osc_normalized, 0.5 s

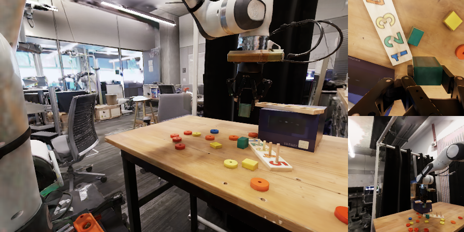R 624 -16 139, 1 7 -100, -41 91 6, 37. Camera 65 -305 231, 63 75 -20, 76 -65 -3

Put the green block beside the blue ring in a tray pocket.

[0.258, -0.399, 0.310, 0.103, 0.021, -0.513, 0.99]
